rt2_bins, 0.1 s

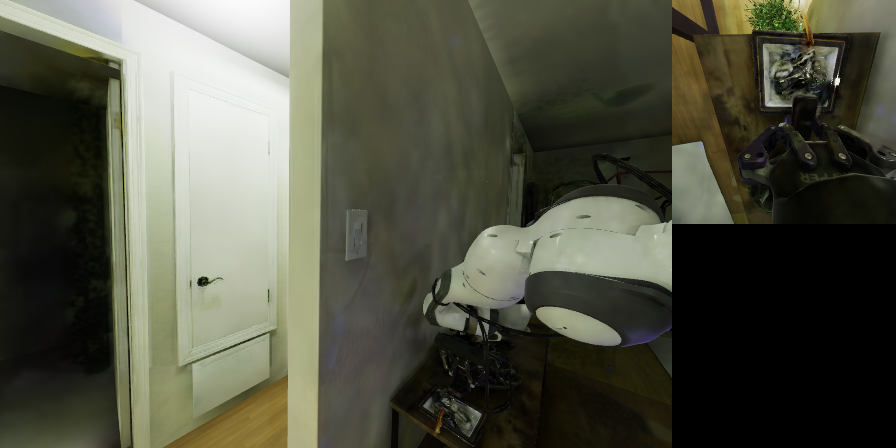R 323 545 68, -1 5 -100, 4 100 5, 39. Camera -464 345 612, 71 70 -5, 70 -71 2

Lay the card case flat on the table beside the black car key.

0 122 118 128 128 124 129 254
